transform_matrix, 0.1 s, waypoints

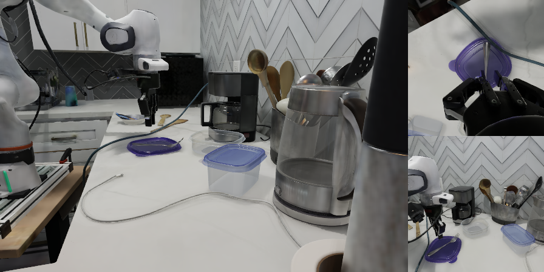R 476 -50 88, 0 0 -100, 26 97 0, 27. Camera 564 -936 272, 10 96 -26, 99 -11 1
matrix: -0.967 0.257 0.000 0.476 0.257 0.967 -0.002 -0.050 0.000 -0.002 -1.000 0.088; gripper: 0.027

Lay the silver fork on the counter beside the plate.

matrix: -0.967 0.253 -0.001 0.471 0.253 0.967 0.005 -0.046 0.002 0.005 -1.000 0.072
